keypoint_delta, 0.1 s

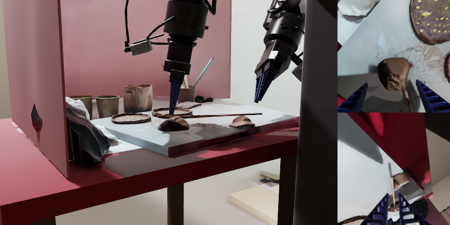R 218 140 930, -34 82 -45, 16 -42 -89, 17. L 7 148 857, -21 98 1, 6 0 100, 81. Camera 215, 0 18 98, 100 0 0

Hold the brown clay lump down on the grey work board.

R499504498500499496499502504 L501504501501501496501501505
